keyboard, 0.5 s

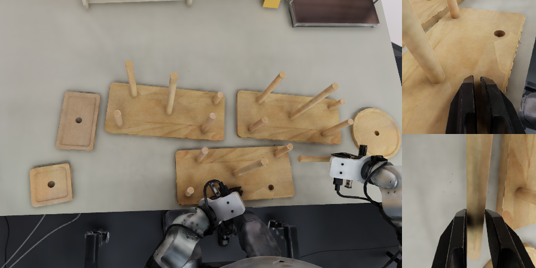R 470 668 130, -16 90 41, 3 -41 91, 15. L 207 682 44, 79 39 48, 48 9 -87, 5. Camera 704, 15 95 26, 99 -16 0

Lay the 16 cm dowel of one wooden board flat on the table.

R> d12 f5 w4 l6 x15
